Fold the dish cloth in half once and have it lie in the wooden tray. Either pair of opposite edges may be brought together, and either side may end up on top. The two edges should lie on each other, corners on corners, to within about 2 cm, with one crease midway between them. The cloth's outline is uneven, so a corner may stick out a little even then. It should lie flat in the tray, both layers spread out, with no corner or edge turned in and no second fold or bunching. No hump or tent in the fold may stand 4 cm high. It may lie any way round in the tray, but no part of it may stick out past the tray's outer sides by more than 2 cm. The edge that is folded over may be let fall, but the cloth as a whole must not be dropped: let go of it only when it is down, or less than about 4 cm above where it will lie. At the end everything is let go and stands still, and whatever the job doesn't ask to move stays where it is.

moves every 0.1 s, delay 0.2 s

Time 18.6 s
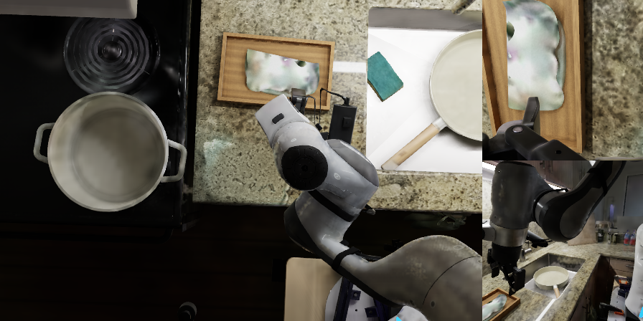C586 R524810290503594534485534407090e592696189

hold
hold
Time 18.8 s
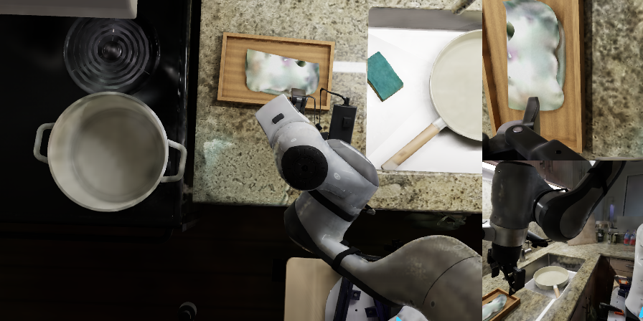C586 R524810290503594534485534407090e592696189

hold
hold
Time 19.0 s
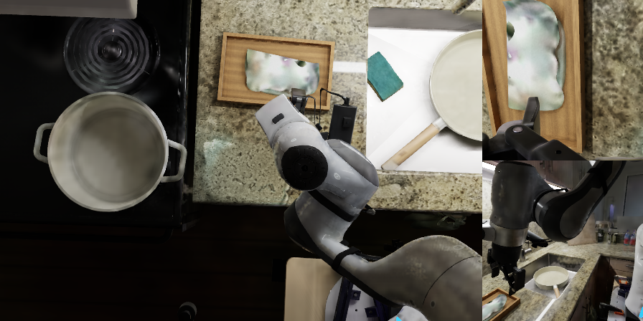C586 R524810290503594534485534407090e592696189

hold
hold
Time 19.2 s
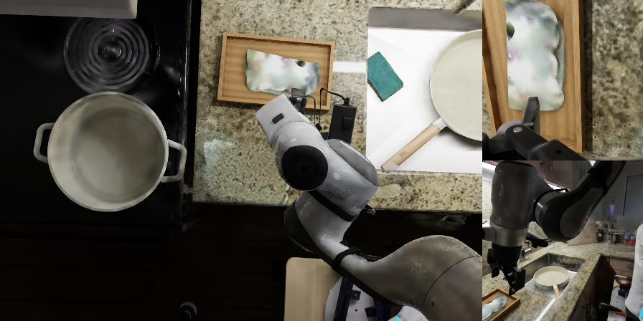C586 R524810290503594534485534407090e592696189

hold
hold
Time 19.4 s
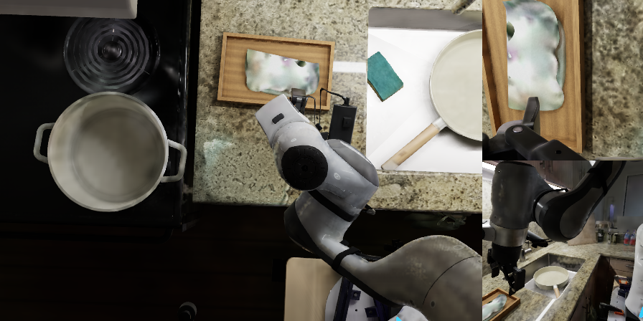C586 R524810290503594534485534407090e592696189

done
